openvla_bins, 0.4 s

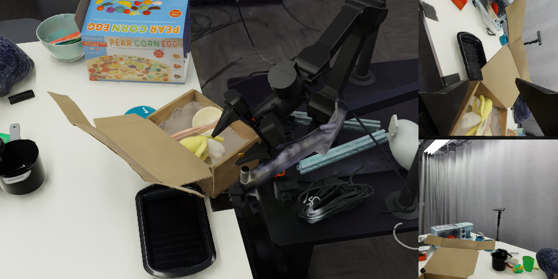R 41 17 1192, -77 63 4, -57 -67 -47, 86. Camera 1032, 0 -70 -71

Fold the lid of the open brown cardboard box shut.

97 151 59 105 45 142 255
